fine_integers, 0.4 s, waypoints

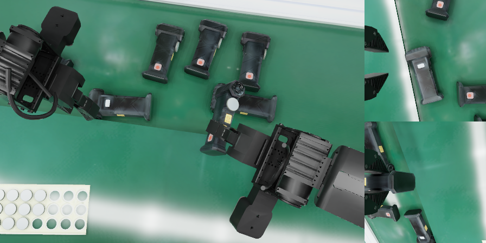R 342 -48 133, 39 34 -86, 13 90 42, 28. L 343 245 133, 0 0 -100, -21 -98 0, 36. Camera 157 6 810, 27 4 -96, 14 -99 0
34172,-4755,13259,3014,27045,5634,2833,34266,24538,13287,31229,-3344,49,3636

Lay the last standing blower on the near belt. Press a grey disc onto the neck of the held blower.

40264,-15161,10472,3589,25883,9343,0,34266,24538,13287,31232,-3329,67,3674
